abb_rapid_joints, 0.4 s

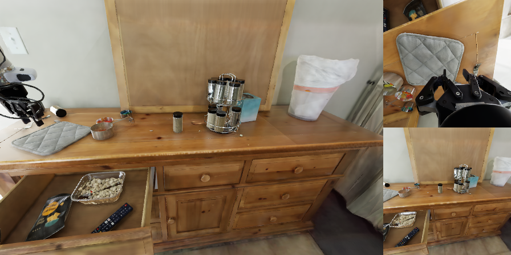R joints 31 28 -2 -106 -5 144 40, 598 335 63, 18 4 -98, 8 99 6, 56. Camera 98 -328 369, 88 5 -48, 8 -100 5
MoveAbsJ [31.3,28.3,-1.5,-106.4,-5.0,143.8,39.9], vmax, fine, tool0;
g_MoveTo 55.7;

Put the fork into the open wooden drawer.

MoveAbsJ [33.8,37.8,-2.0,-90.7,-7.8,137.6,39.4], vmax, fine, tool0;
g_MoveTo 55.0;
